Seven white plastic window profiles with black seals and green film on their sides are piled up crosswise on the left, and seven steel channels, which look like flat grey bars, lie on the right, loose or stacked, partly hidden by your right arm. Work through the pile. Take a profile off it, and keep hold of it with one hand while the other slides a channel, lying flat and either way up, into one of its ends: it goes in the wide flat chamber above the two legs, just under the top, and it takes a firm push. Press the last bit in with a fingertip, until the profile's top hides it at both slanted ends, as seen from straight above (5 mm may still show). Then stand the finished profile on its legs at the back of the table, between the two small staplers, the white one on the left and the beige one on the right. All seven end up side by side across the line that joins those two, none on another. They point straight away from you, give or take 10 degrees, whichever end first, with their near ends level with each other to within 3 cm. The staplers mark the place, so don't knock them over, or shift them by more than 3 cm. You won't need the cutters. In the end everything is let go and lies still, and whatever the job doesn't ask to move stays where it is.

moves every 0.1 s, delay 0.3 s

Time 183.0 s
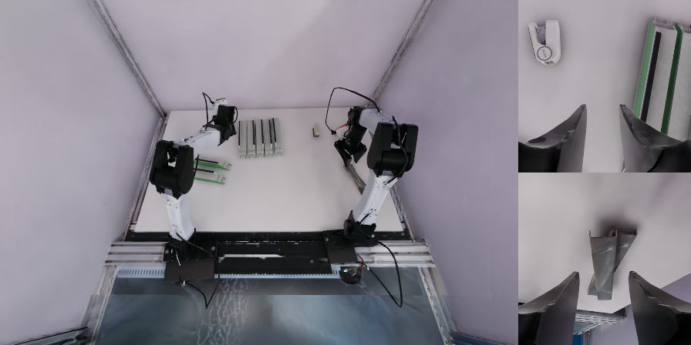C560 R595699374504600493589500545046 L451684412479559578596498528027

L468497457499466499500
L467497457499466500500
L466495457499465500500
L467493459499465500500
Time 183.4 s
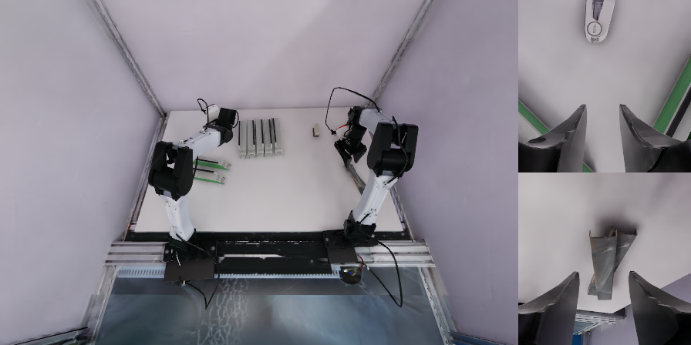C560 R595699374504600493589500545046 L443686404457561566583498556027

L466493460499465500500
L466499458498465501500
L464507455495465502500
L465511457494469503500
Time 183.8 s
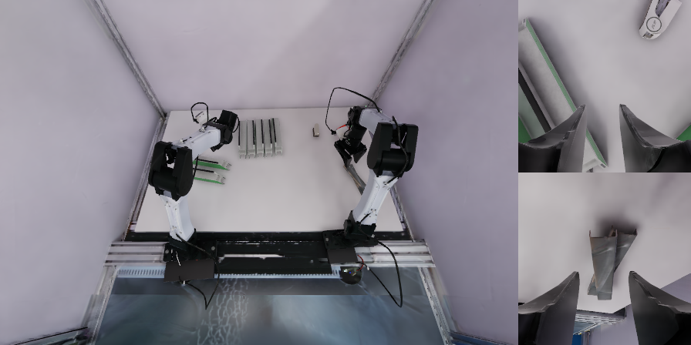C560 R595699374504600493589500545046 L436685394438563548559497581027

L469509461494473503500
L477513469495481503500
L484516478496487503500
L489512484497493504500
